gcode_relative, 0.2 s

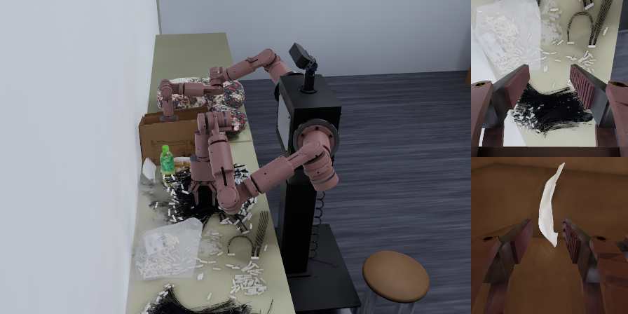R 529 -399 65, 0 0 -100, -100 -9 0, 39. L 382 321 304, 0 0 -100, -99 14 0, 53. Camera 401 1561 1343, -8 -82 -56, -99 10 0

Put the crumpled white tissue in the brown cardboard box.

T1 G91 G1 X-0.7 Y-0.6 Z-1.2 A0.0 B0.0 C0.0 S45.3
T2 G91 G1 X-0.3 Y-0.7 Z0.1 A0.0 B0.0 C0.0 S52.1
